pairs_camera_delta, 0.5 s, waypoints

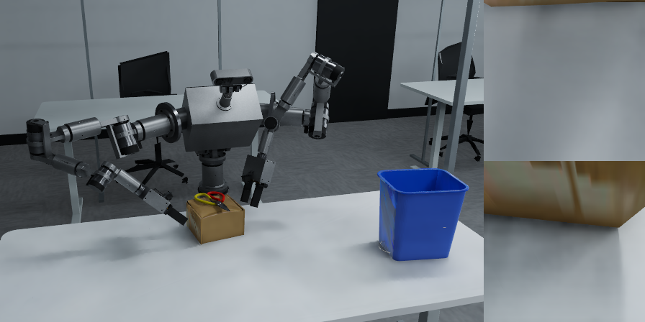R -216 194 1755, 71 59 38, 40 10 -91, 71. L 29 146 1872, -26 96 3, -44 -14 89, 69. Base. Camera 870, 0 -94 -34

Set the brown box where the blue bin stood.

R: position x=+34 y=+5 z=+20 rotation rx=+0.1 ry=-0.1 rz=+0.0 grip=+1 | L: position x=-34 y=+16 z=-12 rotation rx=+0.1 ry=-0.3 rz=+0.0 | base forward=+0 left=+0 turn_left=+0.0
